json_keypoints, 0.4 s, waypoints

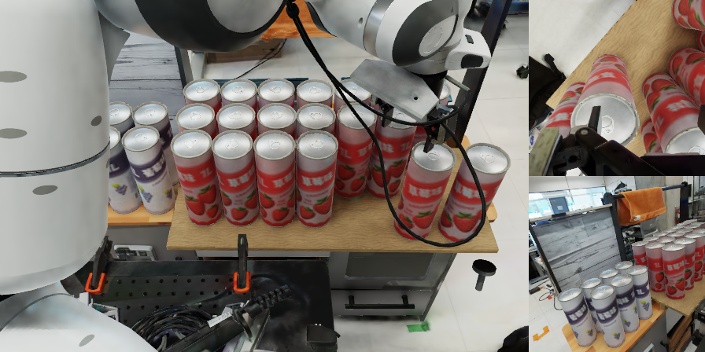R 491 -409 315, 2 -2 -100, 71 70 -1, 88. Camera -131 -209 908, 66 6 -75, 5 -100 -4
{"arm": {"points": [489.4, -405.8, 435.0, 452.8, -446.8, 315.3, 530.1, -370.7, 314.8]}}

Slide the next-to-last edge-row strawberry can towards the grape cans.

{"arm": {"points": [490.3, -444.9, 406.0, 451.4, -483.2, 286.0, 527.0, -404.9, 285.9]}}
